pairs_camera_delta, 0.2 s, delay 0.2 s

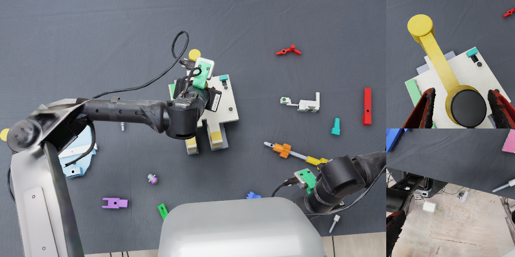R 297 218 853, 1 52 85, 95 -28 16, 99. L 24 -105 862, 21 -39 90, 95 31 -8, 52. Camera 1035, 0 -26 -97

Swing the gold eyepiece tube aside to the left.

L: position x=+0 y=+0 z=+1 rotation rx=-0.4 ry=+0.0 rz=+0.0 grip=-7
